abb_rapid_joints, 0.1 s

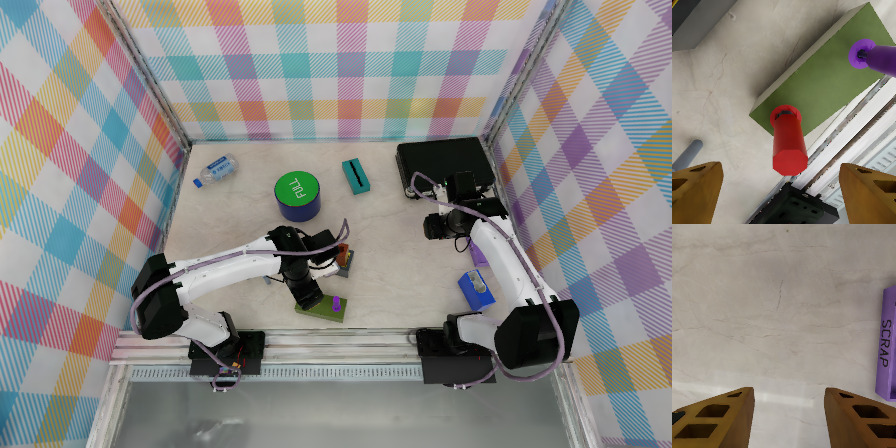R joints 7 69 59 -58 0 0, 269 -270 169, 37 5 -93, 13 -99 0, 39. L joints -61 82 64 -70 -1 -4, 119 95 128, 1 -1 -100, -84 -54 0, 67. Camera -172 1 967, 50 1 -87, -1 -100 -1
T_ROB_R: MoveAbsJ [7.5,69.4,59.4,-57.7,-0.2,0.1], vmax, fine, tool0;
T_ROB_R: g_MoveTo 39.0;
T_ROB_L: MoveAbsJ [-61.3,82.4,63.7,-70.1,-0.7,-3.7], vmax, fine, tool0;
T_ROB_L: g_MoveTo 67.2;

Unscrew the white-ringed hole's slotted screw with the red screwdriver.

T_ROB_R: g_MoveTo 39.9;
T_ROB_L: MoveAbsJ [-60.9,82.3,63.6,-70.8,-0.5,-3.2], vmax, fine, tool0;
T_ROB_L: g_MoveTo 67.5;
